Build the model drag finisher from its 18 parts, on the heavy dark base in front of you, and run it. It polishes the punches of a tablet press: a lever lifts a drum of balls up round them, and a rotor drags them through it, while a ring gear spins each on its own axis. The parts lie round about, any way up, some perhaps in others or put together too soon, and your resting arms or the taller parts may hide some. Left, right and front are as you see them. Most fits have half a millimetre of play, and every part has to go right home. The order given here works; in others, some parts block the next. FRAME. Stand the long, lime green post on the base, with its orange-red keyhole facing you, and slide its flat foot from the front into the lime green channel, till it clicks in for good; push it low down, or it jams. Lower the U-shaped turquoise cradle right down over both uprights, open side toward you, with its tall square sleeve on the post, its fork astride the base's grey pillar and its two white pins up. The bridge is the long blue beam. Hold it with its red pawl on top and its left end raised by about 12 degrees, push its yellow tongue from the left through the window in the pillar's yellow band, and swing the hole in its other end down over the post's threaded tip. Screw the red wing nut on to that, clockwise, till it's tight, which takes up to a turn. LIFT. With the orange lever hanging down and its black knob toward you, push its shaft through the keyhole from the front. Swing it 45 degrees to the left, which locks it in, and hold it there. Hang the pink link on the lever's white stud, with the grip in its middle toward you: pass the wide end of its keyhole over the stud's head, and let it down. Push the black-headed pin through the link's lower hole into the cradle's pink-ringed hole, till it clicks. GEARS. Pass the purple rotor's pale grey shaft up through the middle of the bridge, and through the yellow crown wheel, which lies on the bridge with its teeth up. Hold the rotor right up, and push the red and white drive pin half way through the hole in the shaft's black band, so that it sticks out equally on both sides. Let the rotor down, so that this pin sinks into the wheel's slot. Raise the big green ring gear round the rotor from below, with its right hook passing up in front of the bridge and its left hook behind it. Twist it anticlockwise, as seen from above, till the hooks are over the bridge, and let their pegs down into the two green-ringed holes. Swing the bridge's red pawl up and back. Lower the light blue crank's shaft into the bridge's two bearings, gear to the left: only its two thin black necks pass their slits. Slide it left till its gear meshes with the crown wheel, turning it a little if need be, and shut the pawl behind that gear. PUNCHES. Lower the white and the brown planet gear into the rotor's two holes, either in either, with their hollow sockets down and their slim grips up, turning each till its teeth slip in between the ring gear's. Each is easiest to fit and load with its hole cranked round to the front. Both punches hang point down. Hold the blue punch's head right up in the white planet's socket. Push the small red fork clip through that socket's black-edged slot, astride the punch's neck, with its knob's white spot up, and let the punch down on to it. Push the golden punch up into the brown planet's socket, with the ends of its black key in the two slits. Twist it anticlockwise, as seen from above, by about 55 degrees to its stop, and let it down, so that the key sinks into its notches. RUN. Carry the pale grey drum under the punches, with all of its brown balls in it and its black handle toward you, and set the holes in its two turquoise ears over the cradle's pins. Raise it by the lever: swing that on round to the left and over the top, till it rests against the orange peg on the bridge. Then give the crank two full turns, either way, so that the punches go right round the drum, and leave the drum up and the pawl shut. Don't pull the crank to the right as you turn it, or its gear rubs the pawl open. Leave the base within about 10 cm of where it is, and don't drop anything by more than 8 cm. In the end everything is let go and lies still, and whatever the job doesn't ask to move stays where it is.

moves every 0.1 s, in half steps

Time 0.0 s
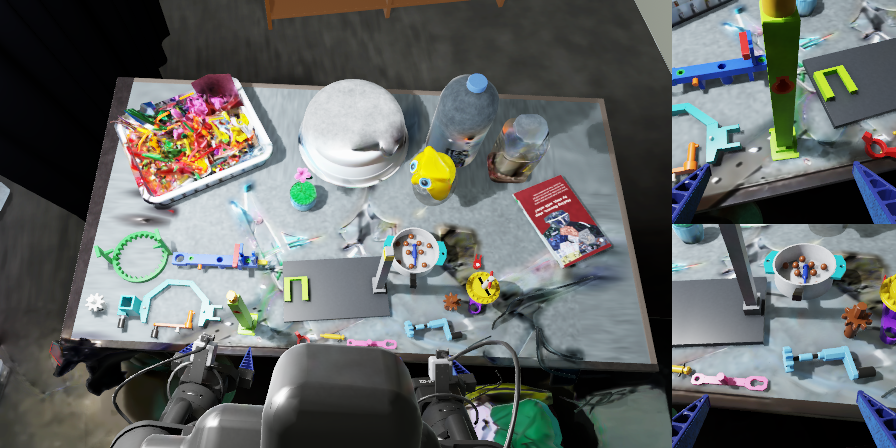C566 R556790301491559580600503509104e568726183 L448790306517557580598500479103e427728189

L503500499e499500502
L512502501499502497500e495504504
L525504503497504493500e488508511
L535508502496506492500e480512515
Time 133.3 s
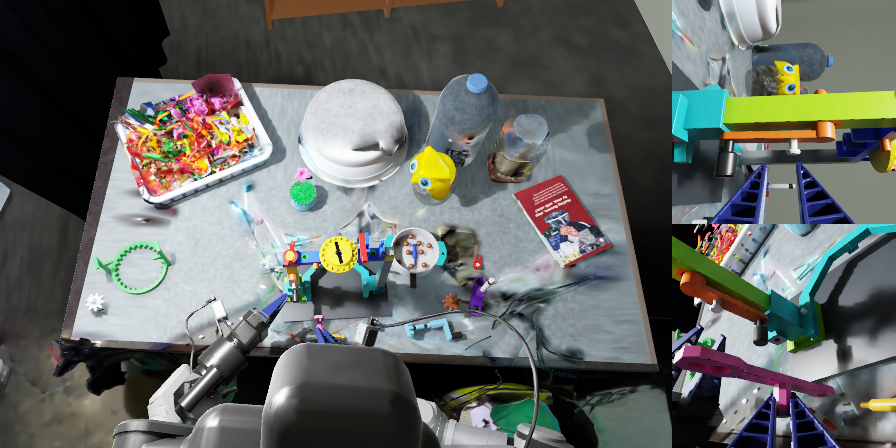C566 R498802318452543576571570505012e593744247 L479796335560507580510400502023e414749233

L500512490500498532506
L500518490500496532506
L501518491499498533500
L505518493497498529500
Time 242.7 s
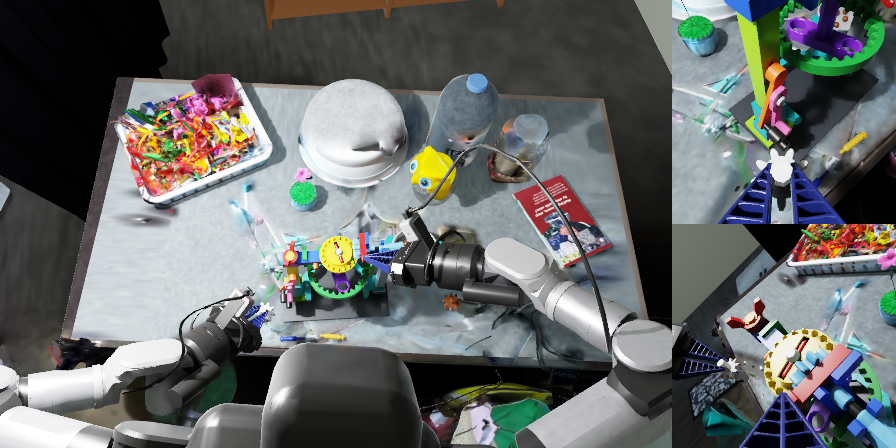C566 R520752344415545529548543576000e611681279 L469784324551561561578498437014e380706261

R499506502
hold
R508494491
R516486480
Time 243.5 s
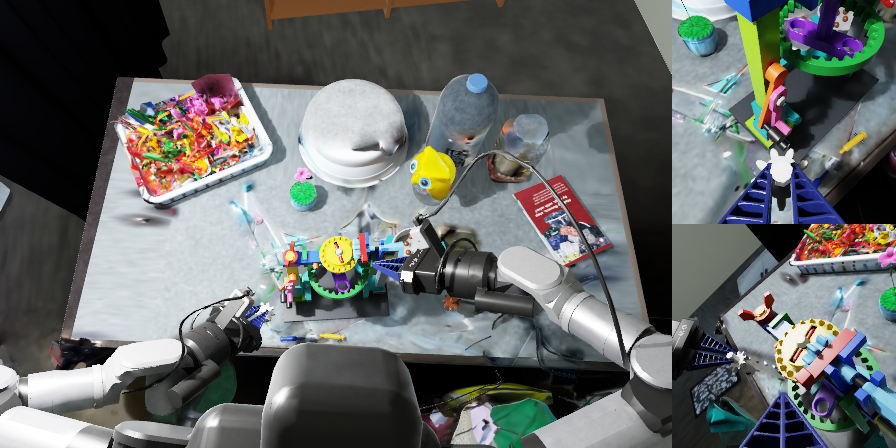C566 R524749339415544529549543576000e614679273 L469784324551561561578498437014e380706261

hold
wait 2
R504528491512500501514
R509556484523502499509
R509564480519506501506
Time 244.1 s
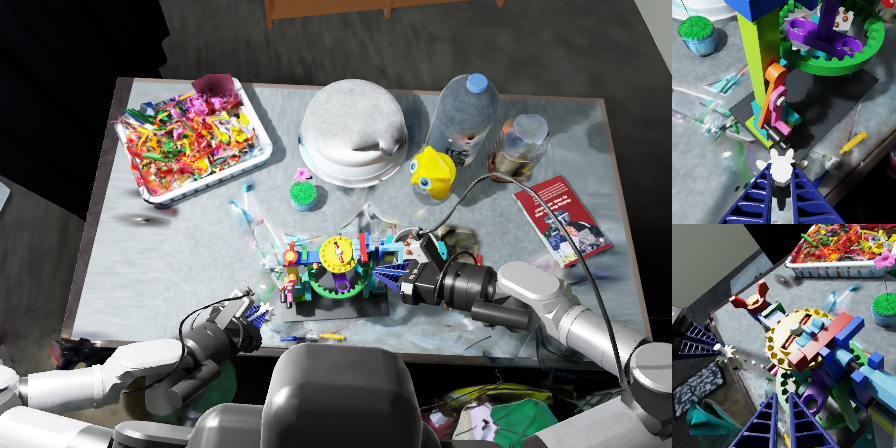C566 R525756337416541534549533580010e616684270 L469784324551561561578498437014e380706261

R505560482520506502505
R506566480523504501506
R508560481519504501500
R510560485519506501509
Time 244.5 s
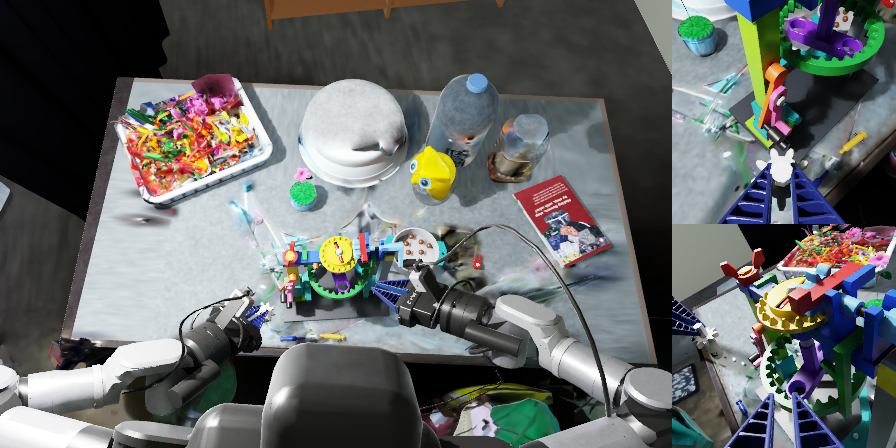C566 R526768333416535543551519584016e618698263 L469784324551561561578498437014e380706261

R510560485523506501508
R511560484519508501505
R509536494512506501500
R506528495509504501507
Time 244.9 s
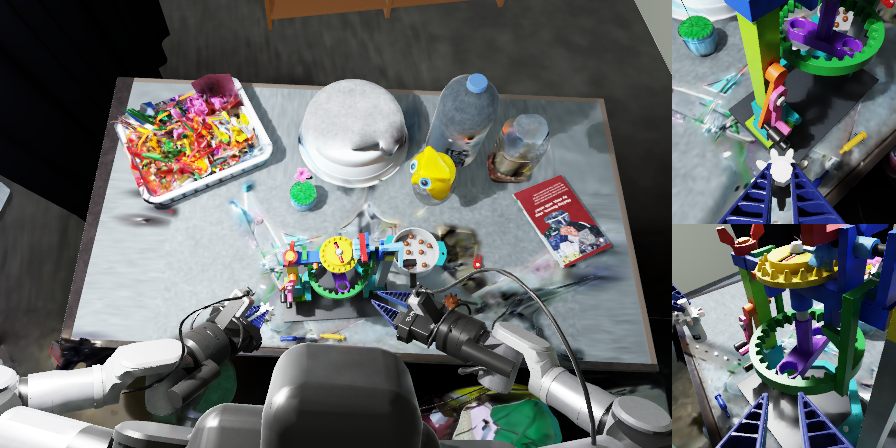C566 R527778331418529549553509584024e617712255 L469784324551561561578498437014e380706261

R505526496512502501507
R506530492510502500500
R507524497508502498500
R505520496507502500500
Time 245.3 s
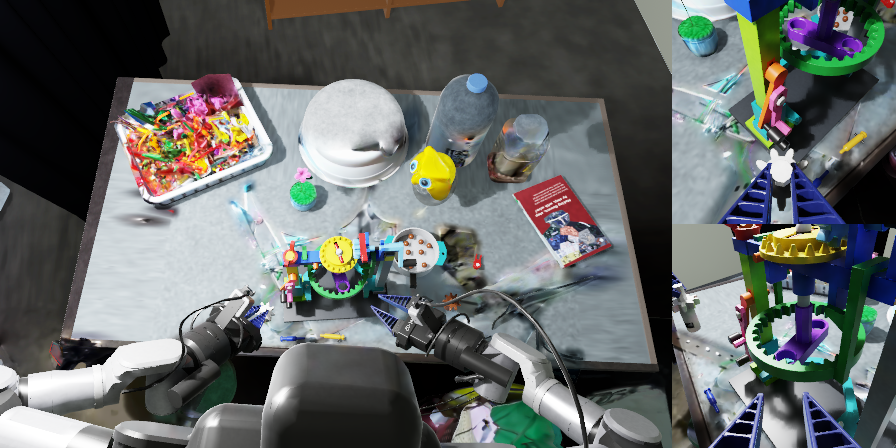C566 R528783329418525552554503584029e615718251 L469784324551561561578498437014e380706261

R504514498506502502500
R504514498
R503512499503502499500
R503510499506502499500
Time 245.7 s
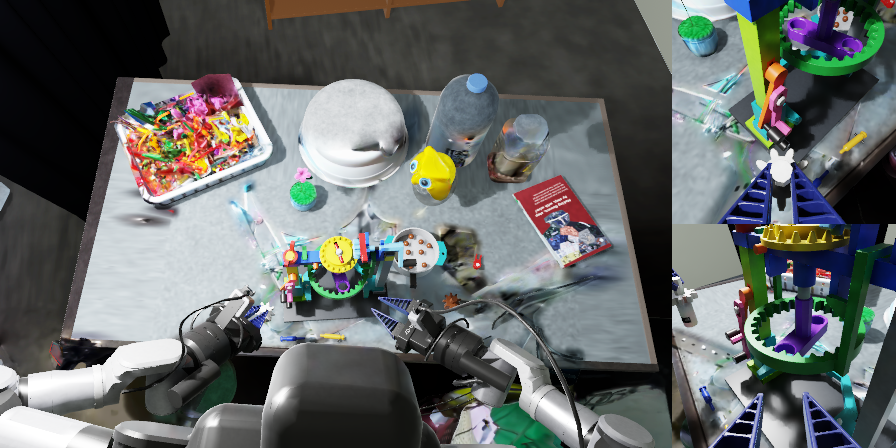C566 R528785329419523553555500584029e614721249 L469784324551561561578498437014e380706261

R502510497
R504510498503500499500
R502506501
hold
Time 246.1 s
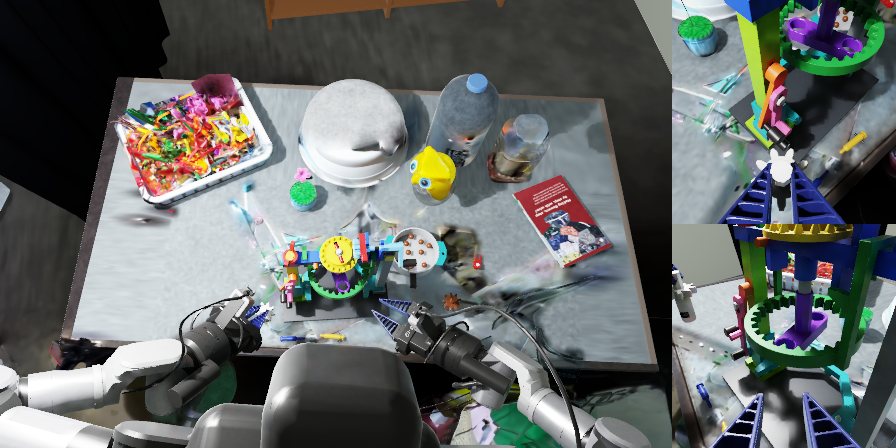C566 R529787328419523554555499584029e613722248 L469784324551561561578498437014e380707262

hold
hold
L526502511496494495490
L555504523492488490490
L567504529494488488490
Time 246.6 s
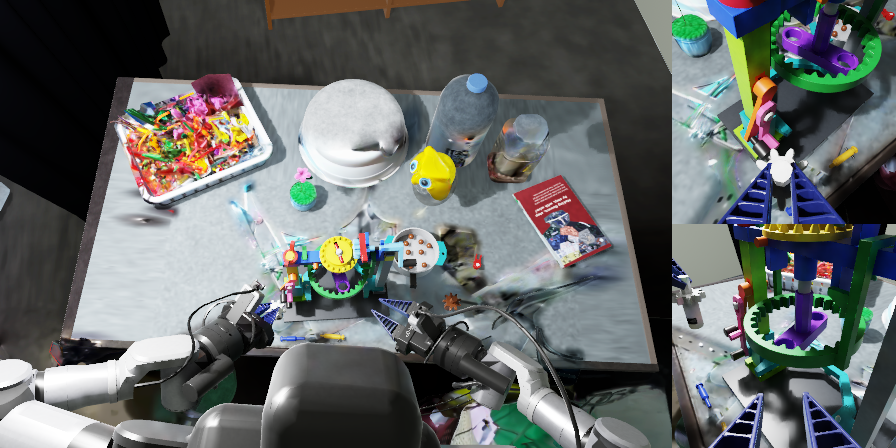C566 R529787328419523554555499584029e613722248 L476784326551561561581492442014e384713265

L538504519496492495490
L540502506495492497490
L557504498492486494490
L575500493492484490490
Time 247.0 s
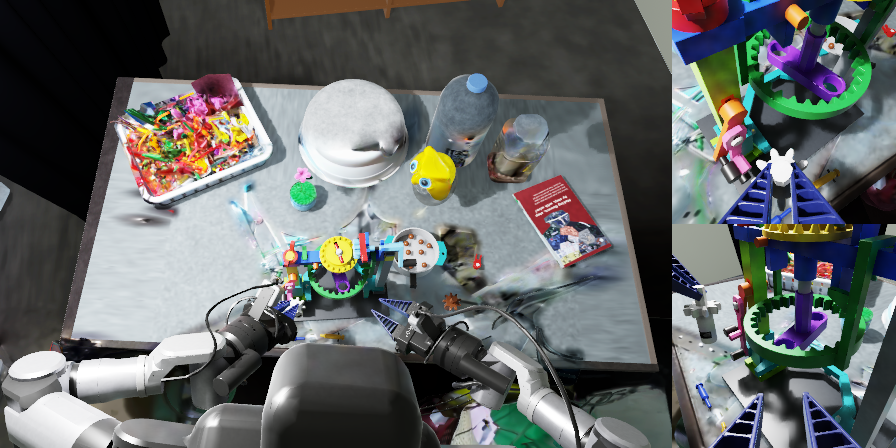C566 R529787328419523554555499584029e613722248 L487785328548561563585486449014e392723270

L545500495495492494490
L539490496497492498490
L550482498497488501490
L571472493497490498490
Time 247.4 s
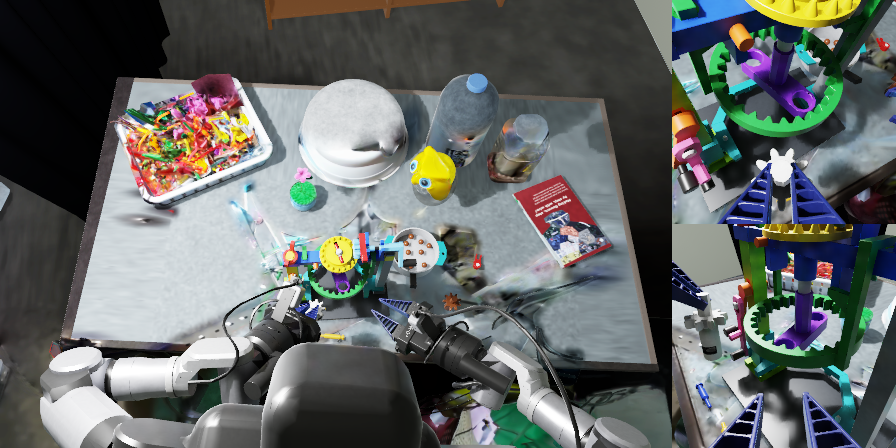C566 R529787328419523554555499584029e613722248 L498782326544563564588483456014e402733274

L541482497498494499490
L531480504500496500490
L534472511501494503490
L543464515503494502490
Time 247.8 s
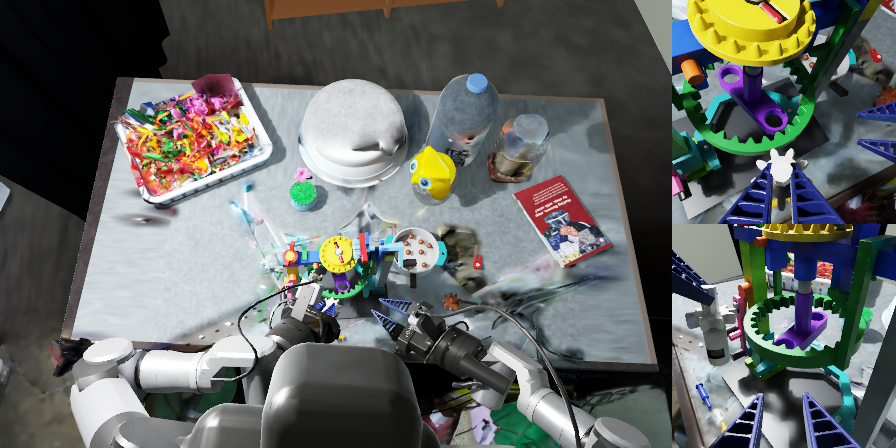C566 R529787328419523554555499584029e613722248 L506777327541563566590483460014e413738279

L540464516502492504490
L531472519504490508490
L523474523508490510490
L516480523506490512490
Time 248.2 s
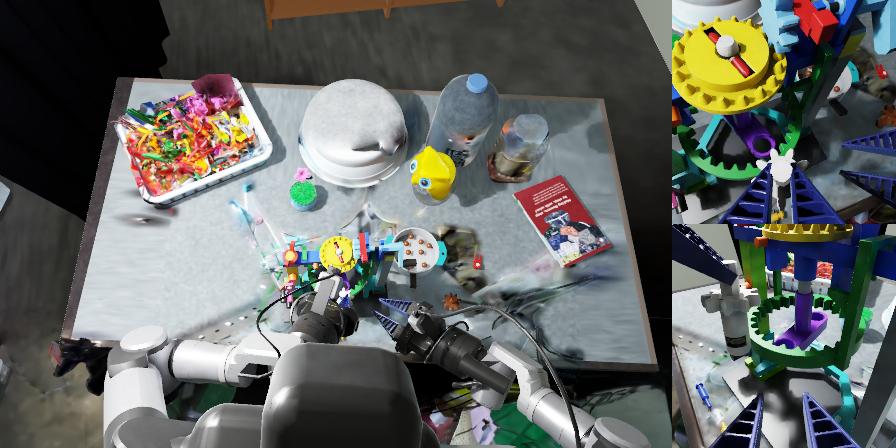C566 R529787328419523554555499584029e613722248 L512771330533563570593490466014e426740285

L516480523508488510490
L507490525507490507490
L499502523503494507490
L492504522501494506490
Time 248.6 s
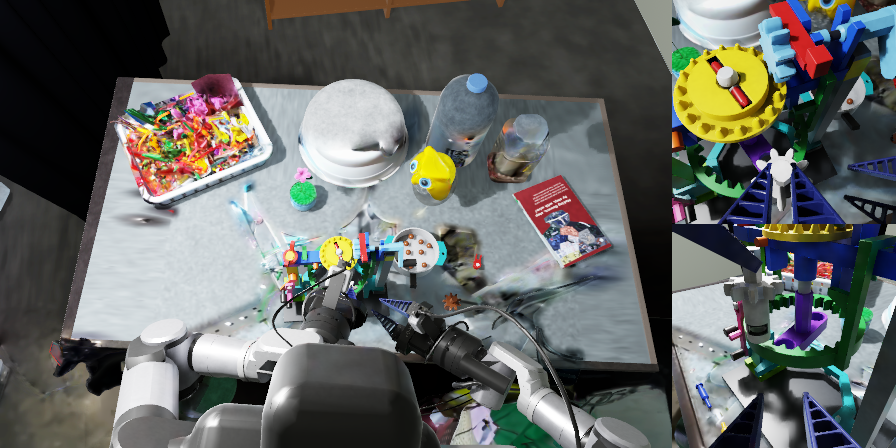C566 R529787328419523554555499584029e613722248 L513770335525562574596496471014e434740288

L496502517
L495502514503498502490
L495504514503496502490
L496506517501500503490
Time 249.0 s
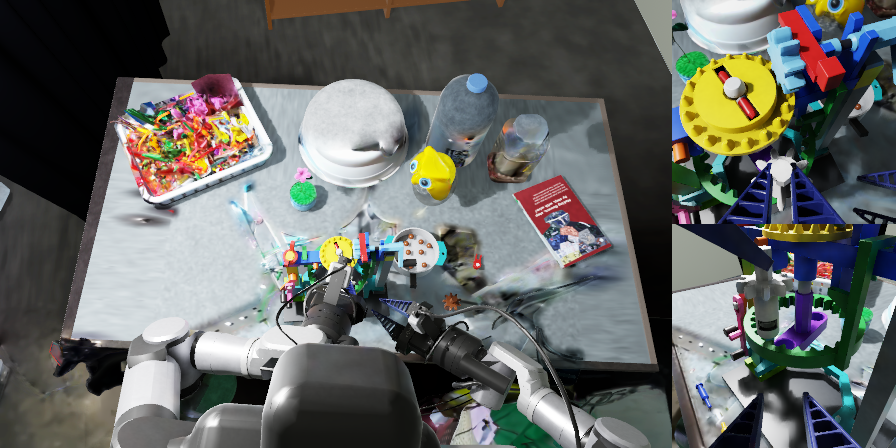C566 R529787328419523554555499584029e613722248 L513770337523562575596498472014e434739289

L497508518500504500490
L494506523502506501490
L494510520501506503490
L496504517
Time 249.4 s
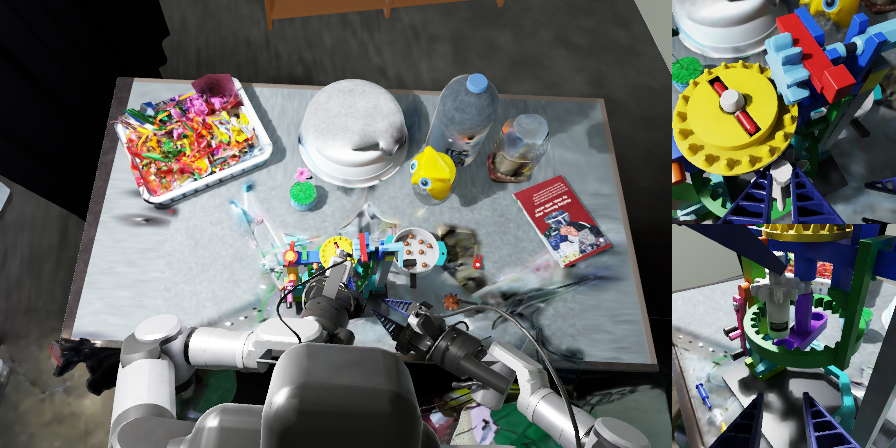C566 R529787328419523554555499584029e613722248 L513772340526562574595498468014e431737290

L496506509500508500490
L498508506500514500490
L495508504500516500490
L498506503500516500490
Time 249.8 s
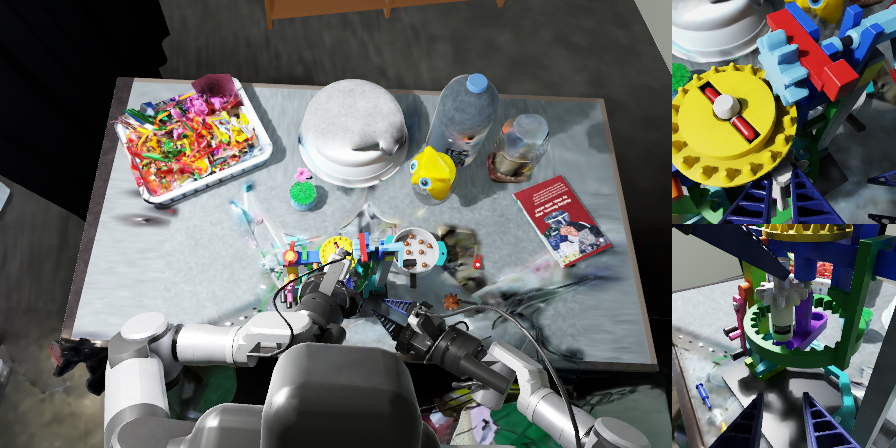C566 R529787328419523554555499584029e613722248 L513773341534562571591498458014e425735290

L497508505500520500490
L499510504500524500490
L497508505502516501490e467488494
L497504505503508499490e483496493
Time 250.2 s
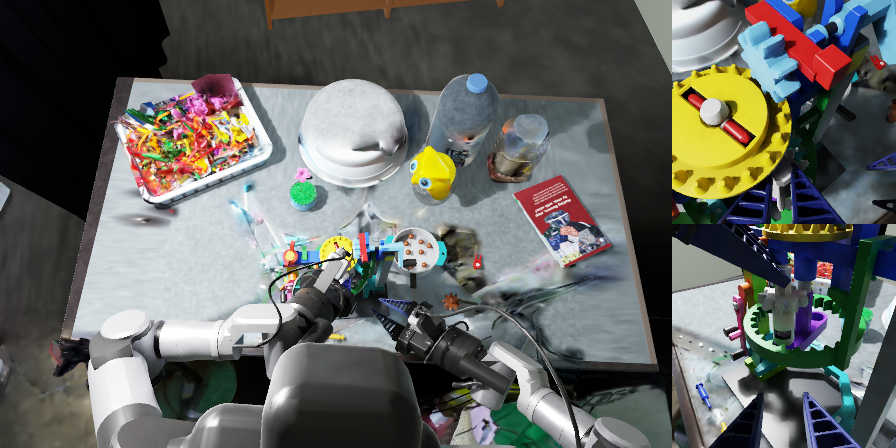C566 R529787328419523554555499584029e613722248 L513774341543562566584499446014e419732290

L495504504500506500490
L494504505
L497500505
L497500505
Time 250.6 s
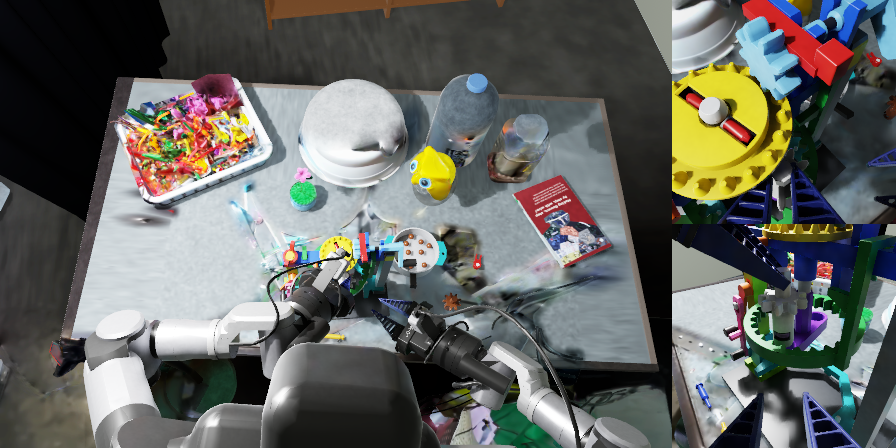C566 R529787328419523554555499584029e613722248 L513775341545562565583498444014e418732290

L498500503
L498500503
L496500502
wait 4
L500502500500502500490
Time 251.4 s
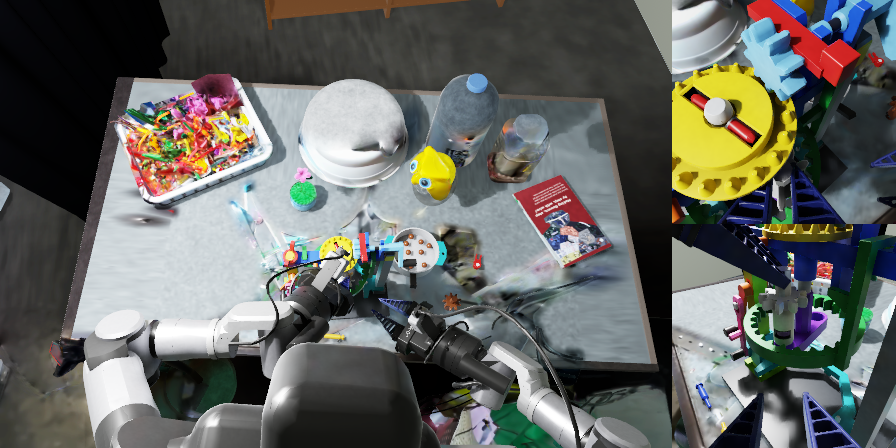C566 R529787328419523554555499584029e613722248 L513775342545562565583499444014e417731290

L501506503503506499490
L499510502502508501490
L497514501499510502490
L500512500500510500490
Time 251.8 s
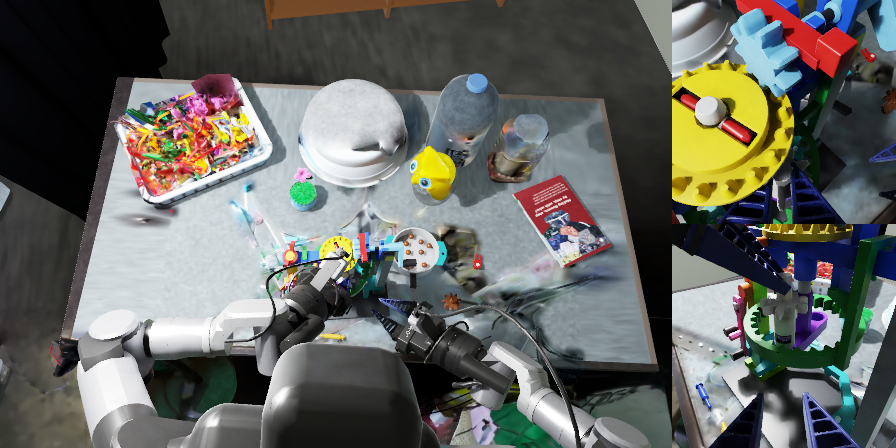C566 R529787328419523554555499584029e613722248 L513776342549561562579499439014e415730289

L499512502500510500490
L498516499500510500490
L497518501500506500490
L498514499
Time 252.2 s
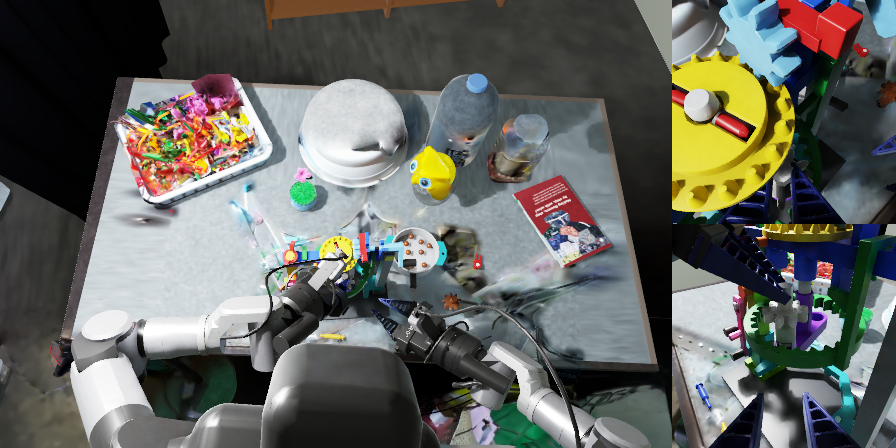C566 R529787328419523554555499584029e613722248 L513779342552561560576499435014e413729289

L498512499
L500512500
L501514498
L501512498
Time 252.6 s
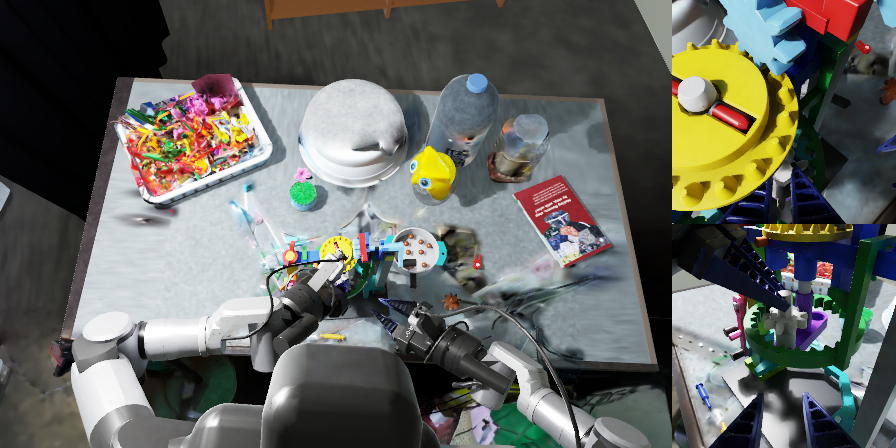C566 R529787328419523554555499584029e613722248 L513781342552561560576499435014e413730288

L501510498
L501506498
hold
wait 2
L501506498
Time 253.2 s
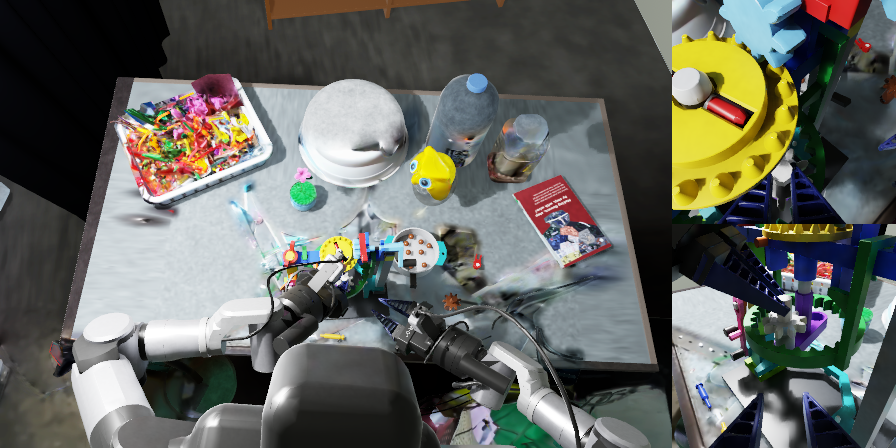C566 R529787328419523554555499584029e613722248 L513782342552561560576499435014e413730288

L500508500
L500510500
L500510500
L500514500
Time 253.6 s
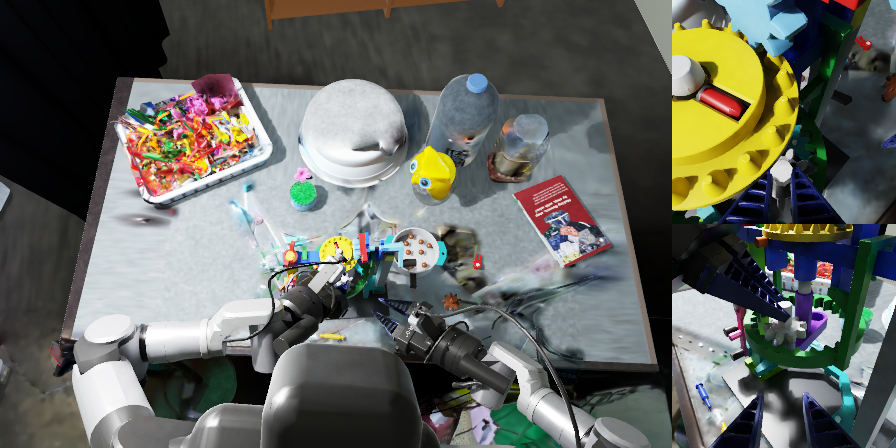C566 R529787328419523554555499584029e613722248 L513784342552561559575499434014e413731287

L500514500
L498508499
L499508497
L500510500
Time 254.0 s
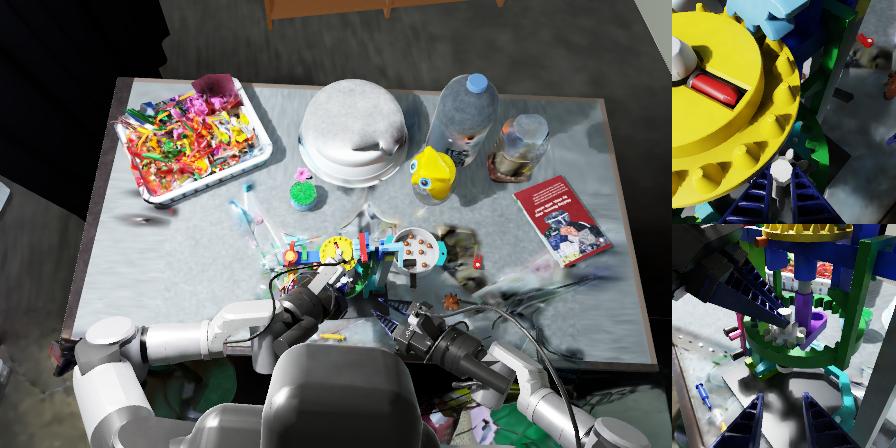C566 R529787328419523554555499584029e613722248 L513786342552561559575499434014e413732287

L500512500
L500508500
L501506498
hold
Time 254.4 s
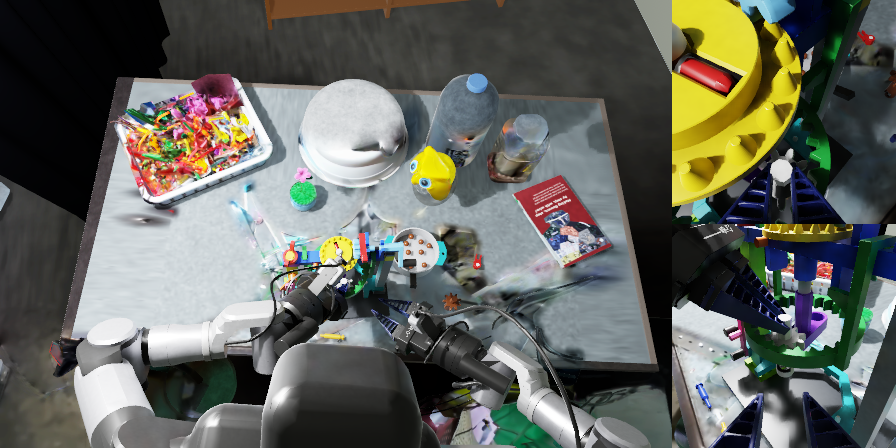C566 R529787328419523554555499584029e613722248 L513787342552561559575499434014e414732286

hold
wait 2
R526504515497510498500 L500500500500500500514
R552510531492518494500 L500500500500500500510
R565512535487520494500 L500500500500500500507
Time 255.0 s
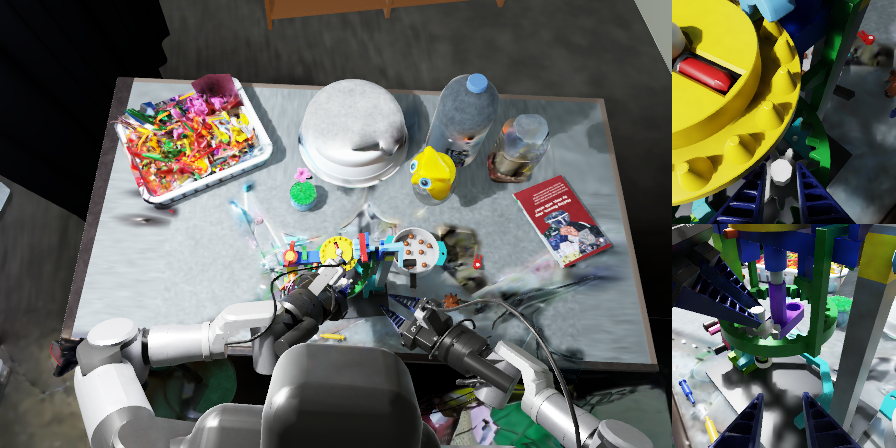C566 R536788333424527559562500579029e614721248 L513787342552561559576499434024e414733286

R538506519492510497500
R537510521493512495500
R552516531489518495500
R565518535489520495500
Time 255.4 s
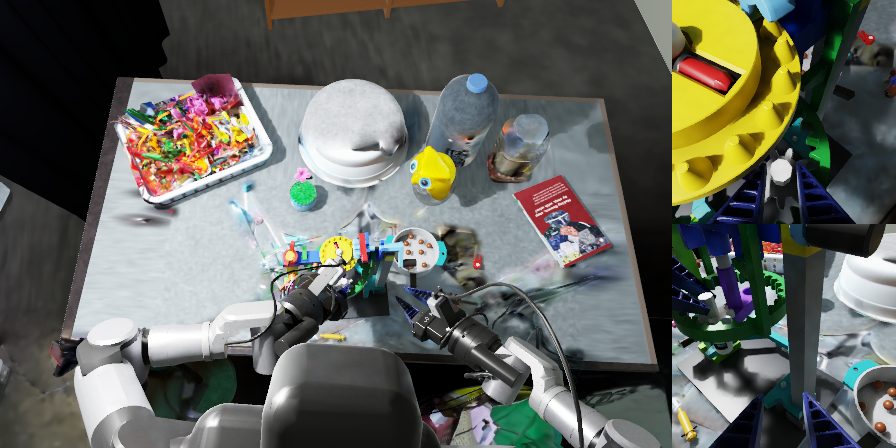C566 R545790338431533565570504572029e615719248 L513787342552561559576499434024e413732286

R538510522493512495500
R538514522493512495500 L490486490
R550518530491516496500 L480474479
R564524537489520495500 L476468471
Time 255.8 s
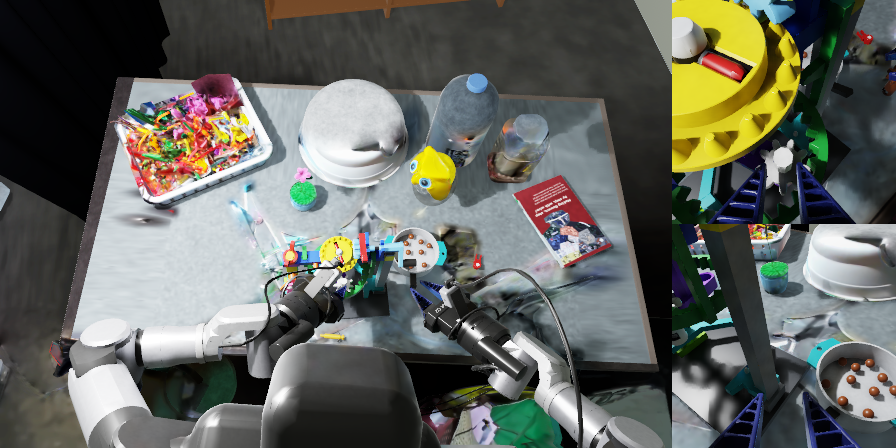C566 R555794344440539570577505564029e616718249 L510784339552561560576499435024e411731285

R538514522492512497500 L486482481
R538518519492514497500 L484488489495496497500
R552524524491520496500 L474488492489492495500
R560526529492522494500 L471486490487492494500
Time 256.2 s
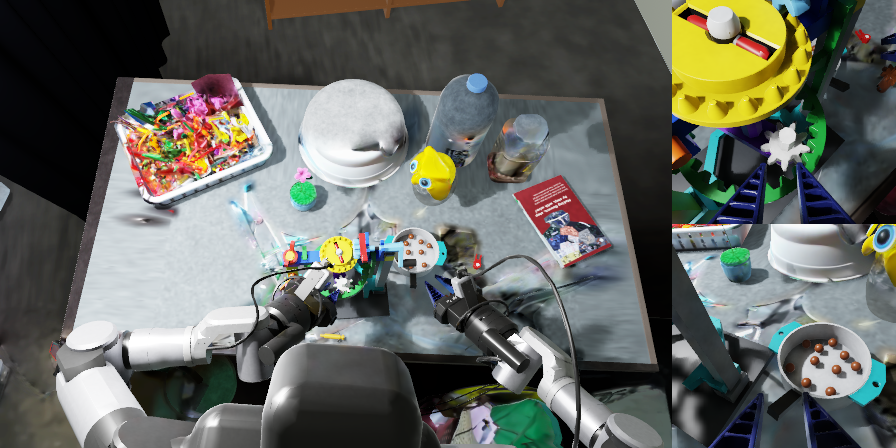C566 R564798349450545574584506553029e615718250 L506782336552563558578494437024e406729284

R560526529492522494500 L471492492485490490500
R563526529490524493500 L472498495482486487500
R557522527492522494500 L474500499484486491500
R555522526493522495500 L477500499484486491500
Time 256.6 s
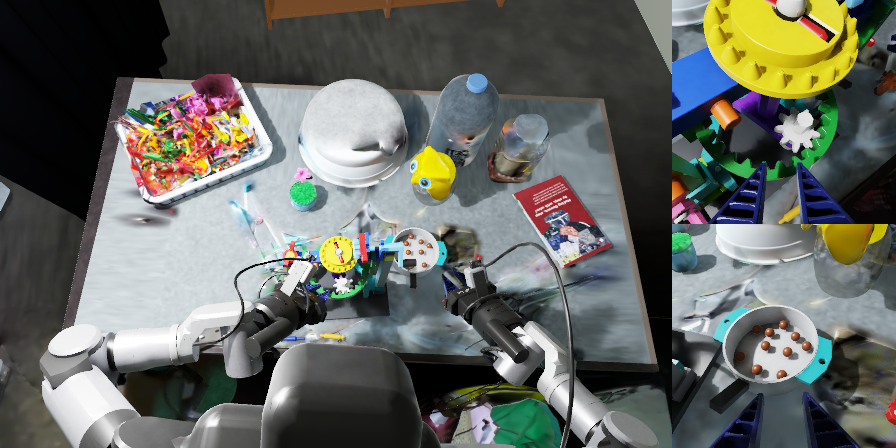C566 R576803354464551578592505539029e614720251 L500782335551566555582481447024e402726282

R561528525495524494500 L472502498480484491500
R551524521495522494500 L477502499483486493500
R550530515495524494500 L478502500483486493500
R555538519496528495500 L475506495480482491500
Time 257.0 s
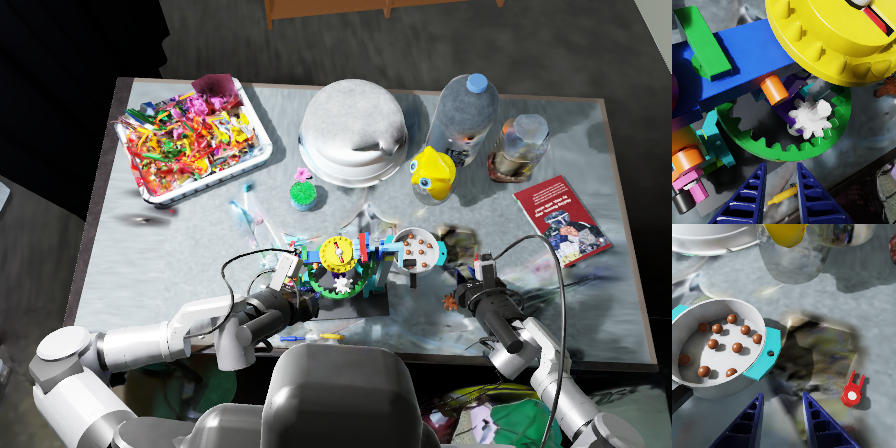C566 R587809359480555581597502522029e610726251 L496783334549570551586469460024e399725281

R544532511498522496500 L478504500486486495500
R542536510498524496500 L480508498485484494500
R548548511498530496500 L475510497480478494500
R535538505499522497500 L478508500485484497500
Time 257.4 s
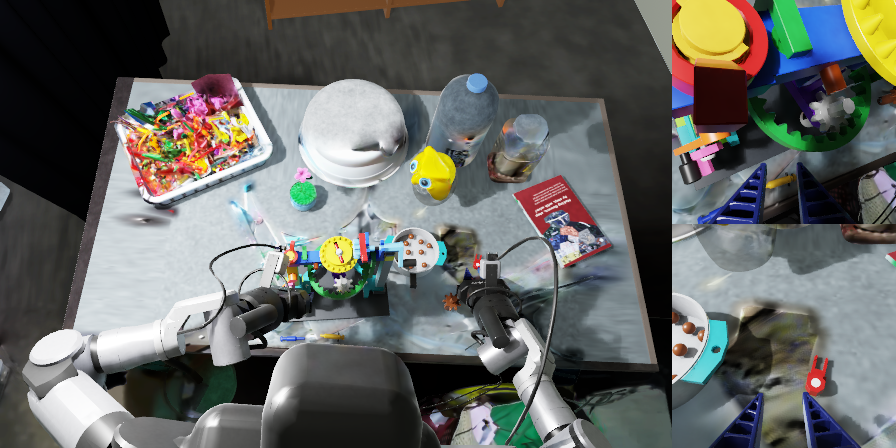C566 R595817362496556583600500505029e602736250 L492784334547574548589461475024e398724279

R534538504501522498500 L481508499485484497500
R537548506501528498500 L476514496479478495500
R526542501500522500500 L475516495477474494500
R517520500500512500500 L473516496477472494500
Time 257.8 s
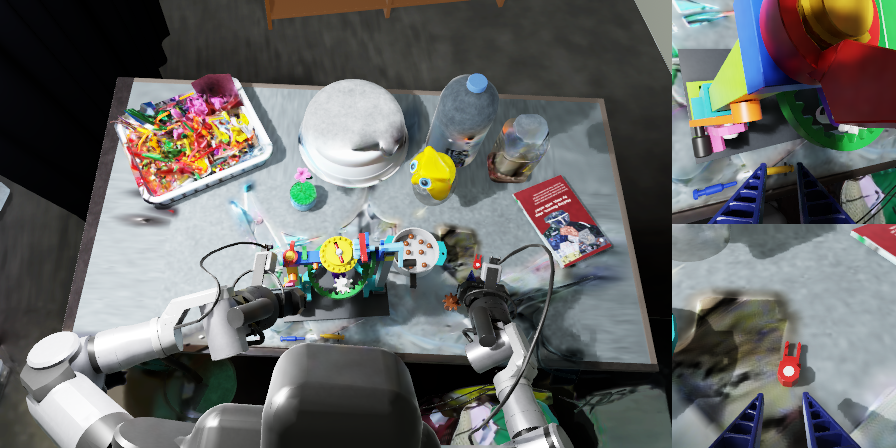C566 R600824363509556583600499490029e592744251 L487787332542580544589455496024e397724279

R509504501 L477518494475474495500e499496502
L480520494476474496500e501498503
L481520496478472497500
L483520493477472494500
